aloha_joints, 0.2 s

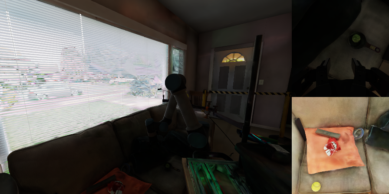R joints -171 -65 138 -156 -100 72, 344 147 239, -9 -19 -98, -87 -45 17, 44. Camera -258 950 905, 65 -74 -17, -75 -66 -1
[-2.985, -1.133, 2.411, -2.723, -1.746, 1.248, 0.52]

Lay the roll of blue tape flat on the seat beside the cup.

[-2.919, -1.193, 2.312, -2.533, -1.773, 1.350, 0.52]
